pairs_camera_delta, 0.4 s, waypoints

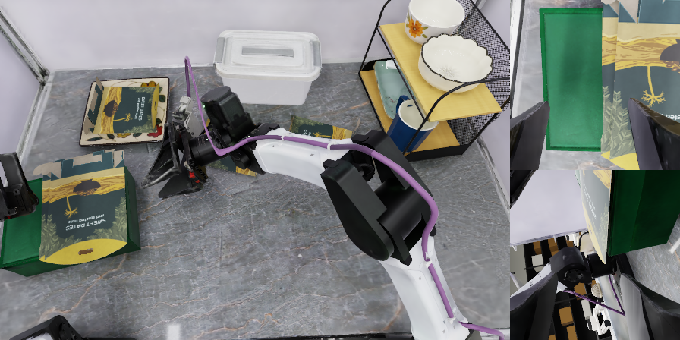R -185 28 645, -93 35 11, 26 43 86, 56. L -424 56 592, -21 -15 97, 96 -22 17, 66. Camera 707, -1 -49 -87

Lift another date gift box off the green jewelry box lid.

R: position x=-6 y=-1 z=+4 rotation rx=+0.5 ry=+0.7 rz=+1.1 grip=+1 | L: position x=+15 y=+8 z=+7 rotation rx=-0.1 ry=+3.9 rz=+0.5 grip=+1
